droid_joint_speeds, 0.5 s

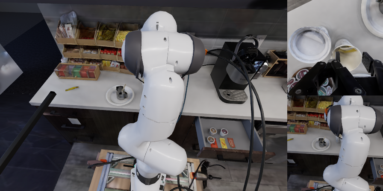R joints -21 11 31 -120 -9 132 36, 569 83 190, 2 -1 -100, 37 93 0, 47. Camera -204 2 852, 67 8 -74, 12 -99 0

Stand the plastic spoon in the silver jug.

[0.01, 0.03, -0.01, 0.00, -0.03, 0.02, 0.03, 0.46]
